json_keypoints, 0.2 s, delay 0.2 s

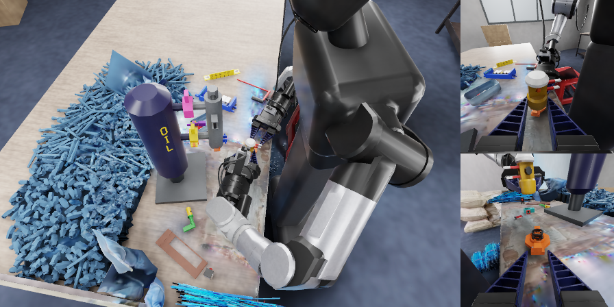R 148 -116 27, 54 82 -17, 83 -55 0, 38. L 187 -23 123, -34 -93 -16, -93 36 -6, 34. Camera 278 469 887, -3 -53 -85, -100 5 0
{"right": {"points": [82.7, -214.9, 47.5, 123.9, -100.4, 26.7, 172.1, -132.3, 26.9]}, "left": {"points": [228.8, 88.2, 142.0, 162.2, -13.3, 121.8, 212.8, -32.6, 124.9]}}

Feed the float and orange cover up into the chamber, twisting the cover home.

{"right": {"points": [84.3, -212.0, 48.3, 141.1, -108.0, 27.3, 157.8, -119.0, 27.2]}, "left": {"points": [228.6, 88.0, 142.1, 178.0, -19.6, 122.9, 196.7, -26.7, 124.1]}}
